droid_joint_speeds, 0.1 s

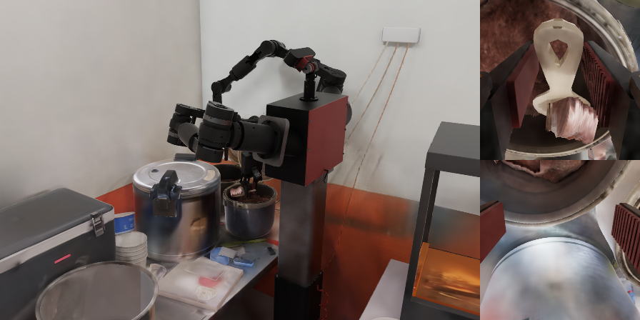R joints 20 65 106 58 -2 55 93, 526 -223 301, -9 8 -99, -99 -6 9, 74. L joints -9 96 3 -90 -77 69 77, 245 -92 235, 16 -16 -97, 40 91 -9, 33. Camera -763 1386 1045, 55 -76 -34, -81 -59 0

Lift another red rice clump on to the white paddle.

[-0.12, -0.03, 0.01, -0.04, 0.03, -0.02, -0.03, 0.13, 0.08, 0.11, -0.15, 0.49, -0.53, 0.06, 0.52, 1.00]
